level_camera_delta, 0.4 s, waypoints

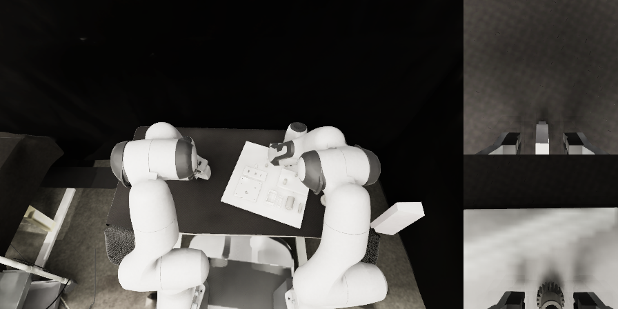R 289 1123 732, 0 100 1, 94 0 -35, 38. L -193 1126 655, 0 100 0, 95 0 -31, 34. Camera 1152, 1 82 57, 100 -1 0

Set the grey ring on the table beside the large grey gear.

R500499497499500500502 L500500500500500500499
